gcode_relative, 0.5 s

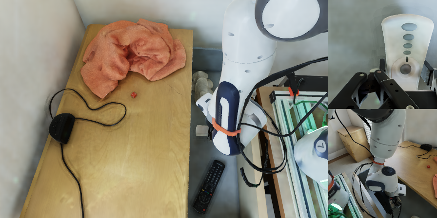R 288 -152 -190, -2 -1 -100, 5 100 -1, 54. Camera 468 188 671, 3 -46 -89, -100 -5 0

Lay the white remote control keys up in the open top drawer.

G91 G1 X0.1 Y0.3 Z-3.8 A0.0 B0.0 C0.0 S14.0
